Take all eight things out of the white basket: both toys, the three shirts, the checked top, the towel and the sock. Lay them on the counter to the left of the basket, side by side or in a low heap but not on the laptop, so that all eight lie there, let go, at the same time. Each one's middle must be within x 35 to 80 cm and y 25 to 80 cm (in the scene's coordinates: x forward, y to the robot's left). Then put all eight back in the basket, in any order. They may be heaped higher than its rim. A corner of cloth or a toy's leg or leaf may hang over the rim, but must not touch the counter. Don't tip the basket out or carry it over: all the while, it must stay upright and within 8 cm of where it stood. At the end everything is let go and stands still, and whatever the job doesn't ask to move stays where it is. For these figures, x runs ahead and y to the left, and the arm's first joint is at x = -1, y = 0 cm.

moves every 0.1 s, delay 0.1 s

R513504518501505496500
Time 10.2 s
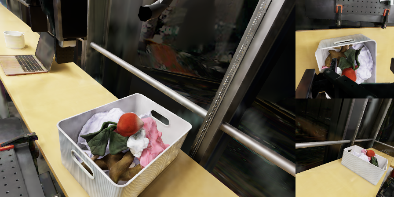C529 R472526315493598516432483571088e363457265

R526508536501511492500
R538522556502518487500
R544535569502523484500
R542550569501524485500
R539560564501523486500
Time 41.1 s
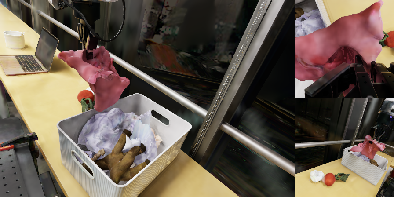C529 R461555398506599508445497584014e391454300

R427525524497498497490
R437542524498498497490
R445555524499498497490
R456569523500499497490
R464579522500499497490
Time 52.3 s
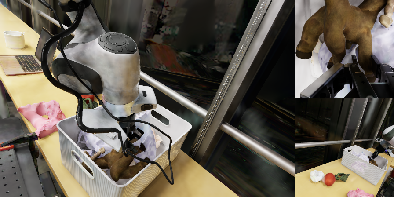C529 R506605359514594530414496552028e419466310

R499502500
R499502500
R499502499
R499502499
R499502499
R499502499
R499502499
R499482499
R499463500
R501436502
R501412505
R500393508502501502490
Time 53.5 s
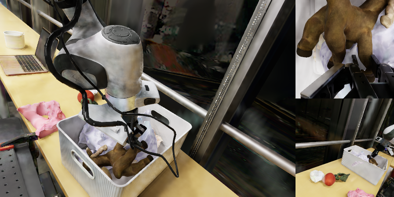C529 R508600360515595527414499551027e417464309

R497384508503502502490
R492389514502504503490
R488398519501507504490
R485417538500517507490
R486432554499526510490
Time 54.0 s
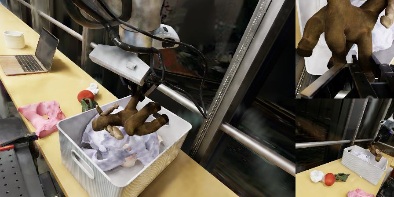C529 R510567367515594529415498552027e404457300

R488450570499534512490
R491463580500538513490
R496477583500539513490
R500486583501540514490
R503495581501540513490
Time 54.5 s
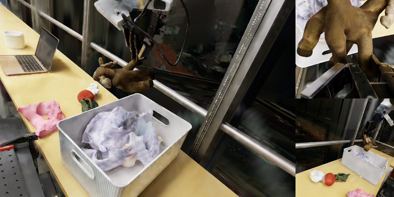C529 R504549398513596527445485582026e405459308

R505500581502540512490
R505507581503540511490
R505512581504540510490
R505521578504537509490
R506527575505535508490
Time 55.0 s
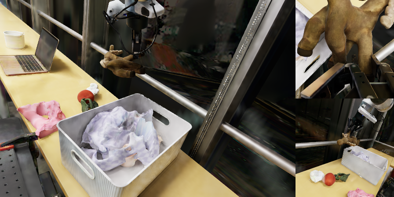C529 R502555431512596527493474596026e414472327

R507540565504526505490
R508550557503519503490
R510561541502511501490
R511569529501505500490
R512570517501503499490
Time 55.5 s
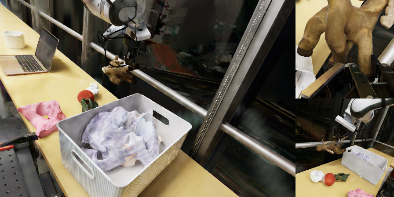C529 R501580452512596526518472594026e420491343

R511569511502503499490
R509558508502502499490
R507548507
R506528507
R506513508
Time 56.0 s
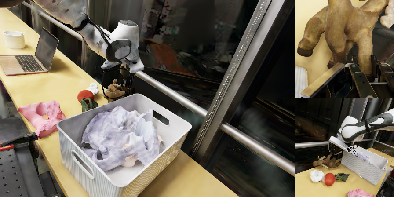C529 R502612453514596525519473594026e424508350

R506501508503501500490
R505496508503501501490
R504496506
R504498505
R504498504
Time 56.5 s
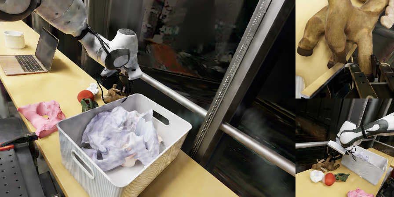C529 R503618455514596526519472594026e425514352

R503497503
R503496502501500501525
R502494502501500501525
R502494502501500501525
R502492502502500501517
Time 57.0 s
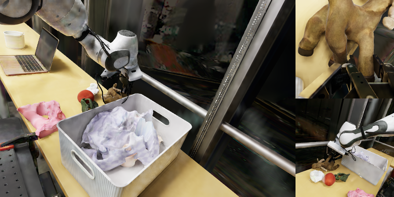C529 R503620455514596526520472594039e425515352

R503489503502500500507
R503488502
R502490500
R501493498
R500495497
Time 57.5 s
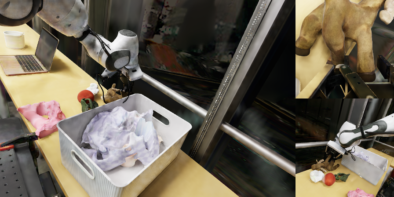C529 R504619456514595528520470593051e425516352

R498497497
R497499497
R497500497
R496501497
R496501497
R497500497
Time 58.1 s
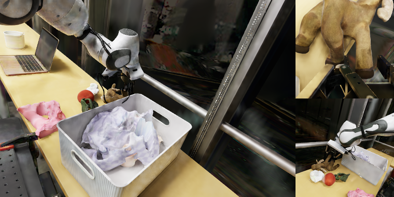C529 R504618456514595528520469593051e425515352

R498500498
hold
hold
hold
hold
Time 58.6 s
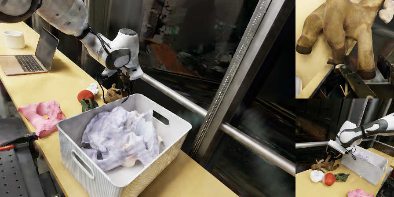C529 R503618455514595528520470593051e425514351

hold
R500480498
R500459497
R498443489499495501500
R496435479497491501500
R493442467496478502500
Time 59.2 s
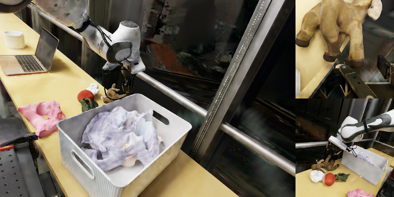C529 R504607456514595529517469594051e425508349

R492452459494468502500
R491465455494461502500
R492474454494459502500
R493480456494458501500
R494483458494458500500
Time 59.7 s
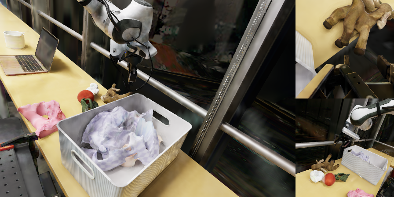C529 R501590443500596527477474594051e426493340

R495485459494459498500
R497486459494459497500
R498487459494459496500
R499487458494459496500
R500489458495459495500
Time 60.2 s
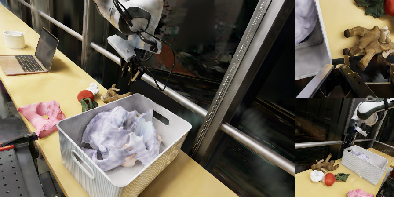C529 R498584430488598518431479569051e428486332

R501490457495459495500
R501491457495459494500
R501491456496460494500
R502491457496460493505
R502492456497460493505
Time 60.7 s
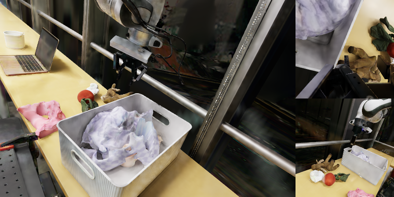C529 R496580416486599508404485523052e427480326

R502492456497460493500
R502492456498459493500
R503492456499459492500
R504493458500460492500
R505494460501460491500
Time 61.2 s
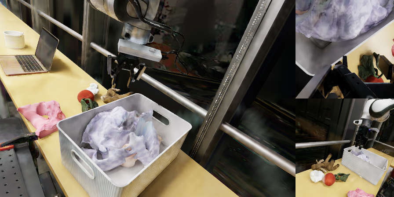C529 R494578402489599499405490470057e423473319

R505495461502461491500
R506496464503464491500
R506496467503467492500
R508496472503474493500
R508496477502480493500
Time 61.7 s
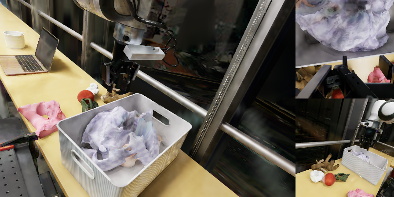C529 R492578390494600498427495432057e417466312

R510496482502490494500
R510496486501497495500
R511496491501500496500
R513496497502501496500
R514496500502501496500
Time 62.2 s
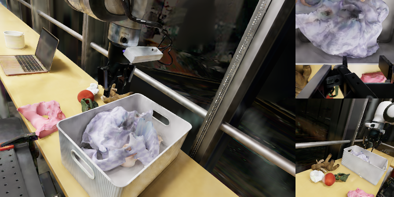C529 R490577382496600498439496421057e413462308

R515496502502501496500
R515496503502501496500
R515496503502501496500
R513497502501501497500
R509498501
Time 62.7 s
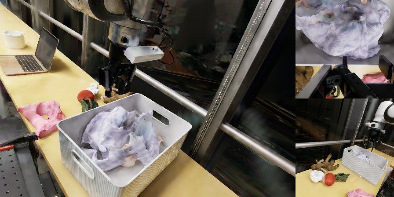C529 R491577382498600499438498421057e413462307

R506499502
R504499503
R502499503
R502500503
R501501502
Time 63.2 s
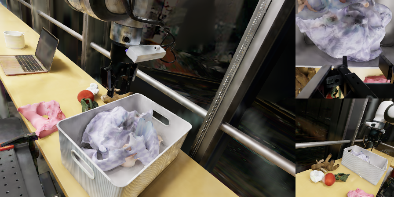C529 R493576382500600500439500421057e413462307

R501501501
R500502501
R500502501
R500502501
hold
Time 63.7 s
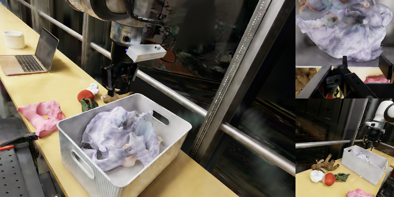C529 R494576382500600500438500422057e413462307

hold
hold
hold
R498499499
R498499499
R497522499
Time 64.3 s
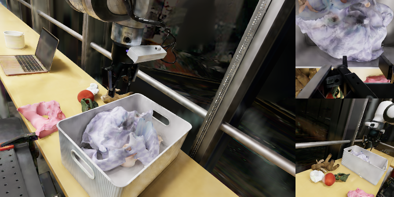C529 R494577383500600500438500422057e414463308

R497544499
R496561500
R496571502
R497563502
R500552501
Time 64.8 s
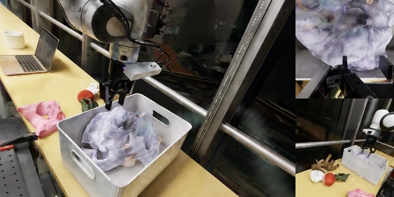C529 R493589382498600498438497422057e419466310

R502532500502500497500
R502517500502500497500
R502506499501500497500
R502501499501500497500
R502500500501500497500
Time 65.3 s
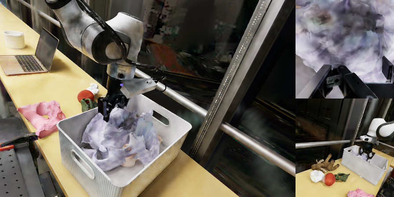C529 R492603383497600498438497422057e425471313

R502500500501500497500
R502500499501500497460
R502499499501500497460
R501499499501500497460
R499499498501500498460
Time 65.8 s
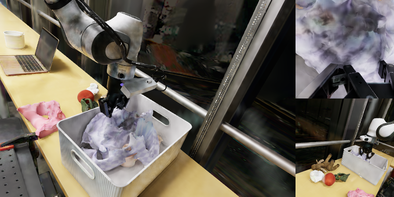C529 R493603383498600499438498422037e425471314

R497499497501500499468
R497498497500500499478
R498498497500500500485
R498498498500500500486
R499498499500500500487
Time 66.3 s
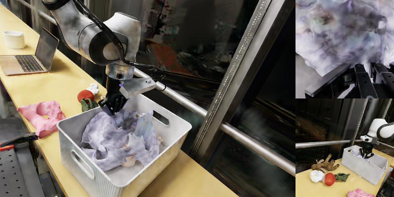C529 R493603383500600499438499422013e424470314

R500498500500500500487
hold
hold
R500478500
R500457500
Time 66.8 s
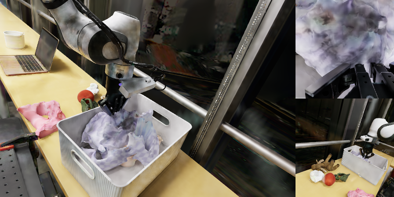C529 R493603382500600499438499422013e423470313

R498428499
R495406498
R493391500500500503489
R491385502501499503490
R488400511501500504490
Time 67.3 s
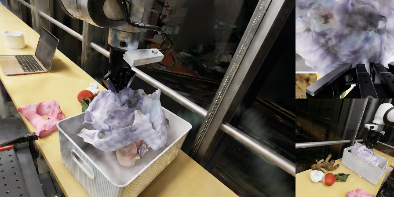C529 R494575382503600498436501423010e412462308

R485417520500502505490
R480445532499515506490
R477466543498528507490
R474481552498539509490
R474488557498545509490
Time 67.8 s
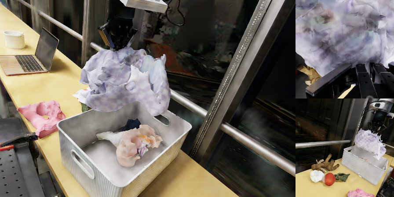C529 R487547388503600497423501436010e403458305

R477495559498547510490
R478499559499548511490
R479504559499548511490
R479506558499548511490
R478510557500547511490
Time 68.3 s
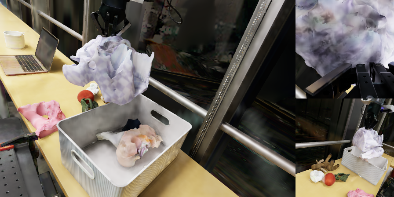C529 R478544405496600497401496485010e407461312

R478512557501547511490
R478514556501547511490
R479515556502547511490
R480518558503548510490
R480520559504548509490
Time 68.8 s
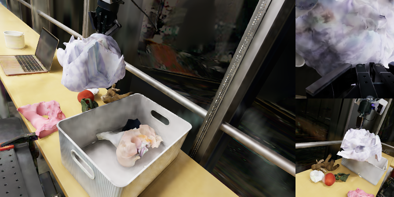C529 R467548425487599505414486550010e411467321

R479522559505548508490
R478523558505547507490
R477525556505547507490
R476528553505547507490
R476531552506548506490
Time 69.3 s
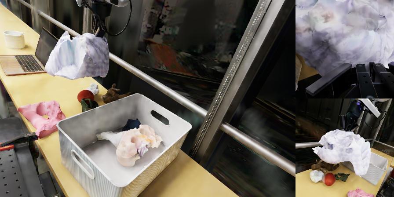C529 R458554445489597520460478589010e409470328

R477533551506548505490
R477535550506548505490
R477537549506547504490
R479540549505547502490
R481542548505546500490
